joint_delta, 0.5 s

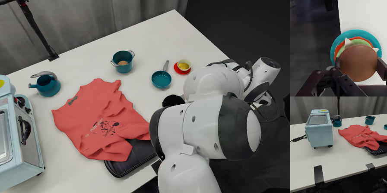R joints -21 52 -54 -104 46 118 10, 216 -547 45, -9 16 -98, 96 -26 -13, 62. Camera 209 11 871, 38 -34 -86, -66 -75 0

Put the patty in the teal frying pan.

R532466447503468447514491
